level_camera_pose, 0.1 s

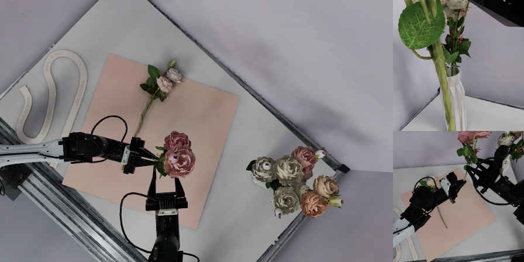R -78 894 -24, -4 -14 99, -99 -11 -6, 45. L -98 1003 -5, 97 -2 -25, -25 9 -96, 4. Camera 1350, 0 100 8, 100 0 0
R480723244496486599401489494045 L475751249597498475475509404004

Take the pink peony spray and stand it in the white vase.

R478728247494491599401486493046 L475751249597498475475509404000
